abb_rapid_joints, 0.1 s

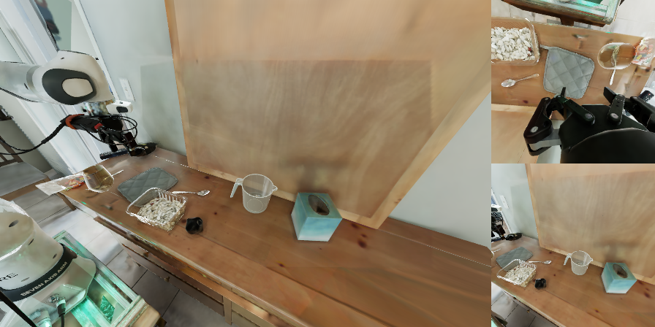R joints 9 -30 9 -150 5 119 6, 357 123 176, 1 0 -100, -18 98 0, 88. Camera 77 -567 536, 75 34 -57, 45 -89 5
MoveAbsJ [9.3,-30.5,9.2,-149.8,5.0,119.4,5.7], vmax, fine, tool0;
g_MoveTo 87.6;

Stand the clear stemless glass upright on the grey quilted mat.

MoveAbsJ [12.3,-35.2,12.5,-152.7,8.3,117.7,10.6], vmax, fine, tool0;
